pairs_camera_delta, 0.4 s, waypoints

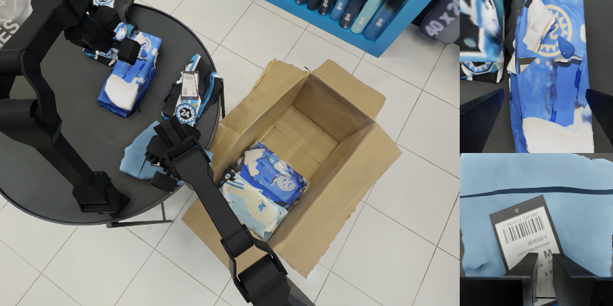R -175 12 735, -46 -1 89, 41 -89 20, 7. L -332 -297 744, 7 0 100, 93 35 -7, 86. Camera 753, 0 -26 -97

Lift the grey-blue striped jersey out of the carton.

R: position x=+1 y=+2 z=+8 rotation rx=-0.2 ry=+0.2 rz=+0.0 grip=-7 | L: rotation rx=+0.0 ry=+0.0 rz=-0.1 grip=-1
